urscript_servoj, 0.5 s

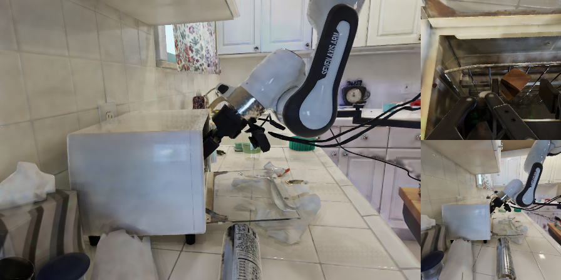R joints -25 31 18 -132 -30 206 3, 660 31 85, 67 23 -71, -28 96 4, 52. Camera 406 591 278, 33 -92 -22, -94 -33 -3
servoj([-0.4365, 0.5447, 0.3172, -2.3122, -0.5219, 3.5947, 0.0594])
rq_move(104)

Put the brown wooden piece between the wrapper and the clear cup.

servoj([-0.4279, 0.5418, 0.3251, -2.3158, -0.4487, 3.5768, -0.0263])
rq_move(151)
